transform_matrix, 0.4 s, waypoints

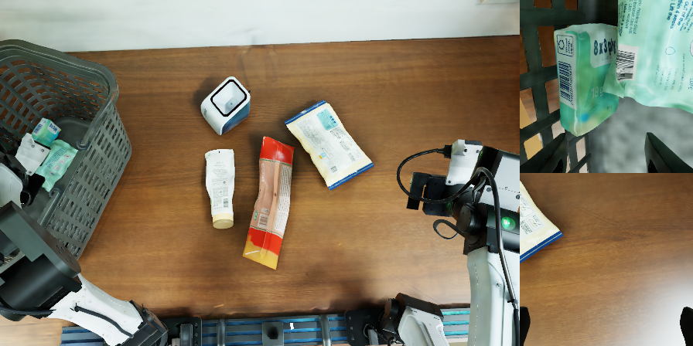R 245 -325 214, 54 -13 -83, -16 -99 4, 97. L 330 560 91, 21 43 -88, -31 -82 -48, 49. Camera 15 30 919, 36 -2 -93, -5 -100 0
right matrix: 0.824 -0.165 0.543 0.245 -0.113 -0.985 -0.128 -0.325 0.556 0.044 -0.830 0.214; gripper: 0.097
left matrix: 0.929 -0.305 0.210 0.330 -0.368 -0.823 0.433 0.560 0.041 -0.479 -0.877 0.091; gripper: 0.049

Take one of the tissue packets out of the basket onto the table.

right matrix: 0.824 -0.166 0.542 0.245 -0.115 -0.985 -0.127 -0.325 0.555 0.042 -0.831 0.214
left matrix: 0.941 -0.261 0.217 0.342 -0.334 -0.824 0.458 0.584 0.060 -0.503 -0.862 0.090
